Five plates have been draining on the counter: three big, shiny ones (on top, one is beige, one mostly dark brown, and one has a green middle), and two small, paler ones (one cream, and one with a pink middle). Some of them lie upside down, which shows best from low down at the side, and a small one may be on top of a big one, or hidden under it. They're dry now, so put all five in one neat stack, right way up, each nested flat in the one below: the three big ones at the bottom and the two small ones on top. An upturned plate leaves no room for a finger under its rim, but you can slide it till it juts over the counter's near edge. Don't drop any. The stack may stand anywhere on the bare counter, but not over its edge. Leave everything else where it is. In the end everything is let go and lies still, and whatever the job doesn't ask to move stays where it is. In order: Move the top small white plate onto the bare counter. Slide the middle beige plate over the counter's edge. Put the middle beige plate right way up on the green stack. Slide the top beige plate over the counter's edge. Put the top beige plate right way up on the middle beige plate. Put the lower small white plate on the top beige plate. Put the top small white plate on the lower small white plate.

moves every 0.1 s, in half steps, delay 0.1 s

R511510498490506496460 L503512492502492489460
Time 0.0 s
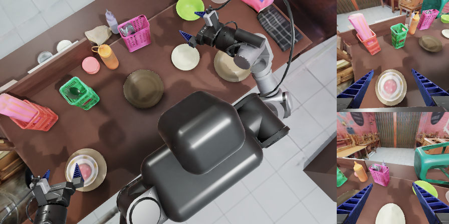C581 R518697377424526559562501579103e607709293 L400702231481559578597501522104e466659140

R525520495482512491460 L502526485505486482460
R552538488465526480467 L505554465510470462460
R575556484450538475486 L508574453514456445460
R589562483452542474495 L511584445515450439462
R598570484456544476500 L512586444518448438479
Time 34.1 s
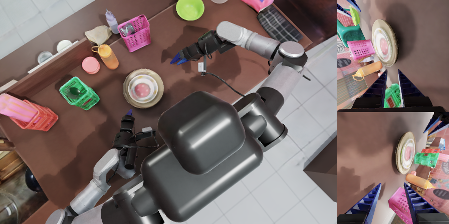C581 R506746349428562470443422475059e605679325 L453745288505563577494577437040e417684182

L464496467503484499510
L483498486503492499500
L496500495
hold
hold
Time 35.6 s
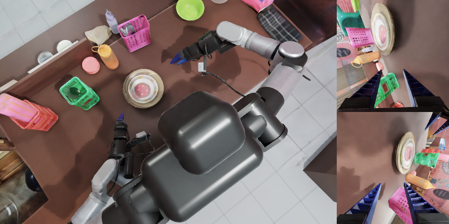C581 R506746349428562470443422475059e605679325 L447744283498561579500579439059e421680172

hold
hold
hold
hold
hold
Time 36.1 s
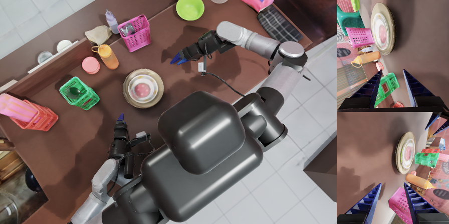C581 R506746349428562470443422475059e605679325 L447744283498561579500579439059e421680172

done
